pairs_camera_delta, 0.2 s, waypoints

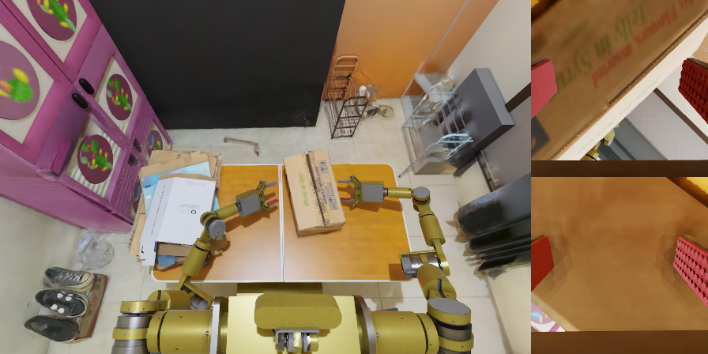R 354 64 1336, -87 -2 50, 12 96 24, 82. L 50 67 1283, 81 -30 51, -13 -93 -33, 81. Camera 1323, -2 -43 -90

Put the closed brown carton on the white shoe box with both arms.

R: rotation rx=+0.1 ry=+0.0 rz=+0.0 grip=+1 | L: position x=+9 y=+4 z=+10 rotation rx=-1.0 ry=+0.1 rz=-0.6 grip=+2
